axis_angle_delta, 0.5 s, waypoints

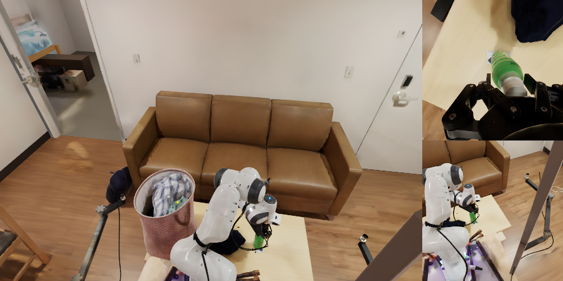R 477 -243 166, 1 1 -100, 78 62 1, 67. Camera -377 -121 1548, 76 18 -62, 23 -97 0

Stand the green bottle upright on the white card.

position: -0.1 0.1 2.1; rotation: -0.38 0.69 0.61 0.8; gripper: 8.7
